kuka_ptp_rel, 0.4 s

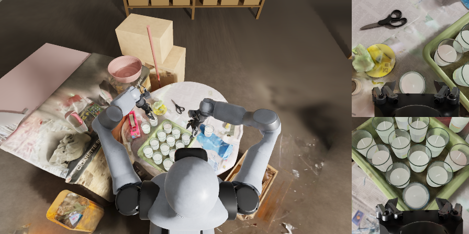R joints -141 -61 88 81 48 -19 -56, 499 -45 132, -8 35 -93, 98 22 0, 82. L joints 140 64 -66 -49 -74 12 53, 663 215 129, 11 -33 -94, -95 -31 0, 82. Camera -136 38 1261, 57 0 -82, 0 -100 -1

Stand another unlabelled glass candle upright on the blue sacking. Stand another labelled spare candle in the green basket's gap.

R: PTP_REL {A1 0.09, A2 -0.88, A3 -0.02, A4 0.01, A5 -0.11, A6 -0.75, A7 -0.10}
R: GRIP(83.0)
L: PTP_REL {A1 0.27, A2 -0.04, A3 -0.09, A4 0.75, A5 -0.05, A6 -0.44, A7 0.50}
L: GRIP(83.2)
